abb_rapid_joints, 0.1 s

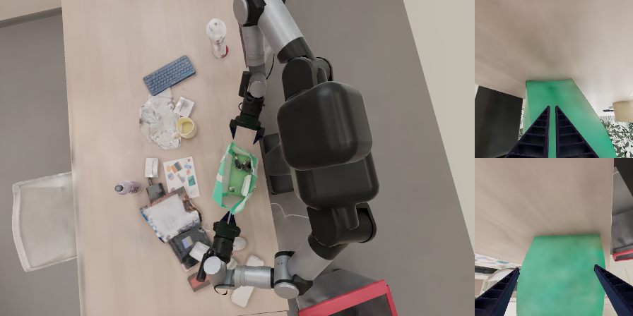R joints -55 -86 115 -135 -127 -20 6, 185 -139 87, 29 58 -76, -90 43 -1, 100. L joints -36 48 -27 -64 98 92 19, 312 194 74, -28 -61 -74, 91 -41 0, 10. Camera 253 41 1094, -2 -10 -100, -98 18 0
T_ROB_R: MoveAbsJ [-55.1,-86.5,114.5,-135.1,-126.9,-20.4,6.5], vmax, fine, tool0;
T_ROB_R: g_MoveTo 99.8;
T_ROB_L: MoveAbsJ [-36.3,47.8,-26.9,-64.5,97.9,91.7,18.7], vmax, fine, tool0;
T_ROB_L: g_MoveTo 9.6;

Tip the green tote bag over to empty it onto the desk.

T_ROB_R: MoveAbsJ [-50.8,-81.5,113.9,-133.7,-125.6,-25.8,7.3], vmax, fine, tool0;
T_ROB_R: g_MoveTo 98.6;
T_ROB_L: g_MoveTo 8.7;
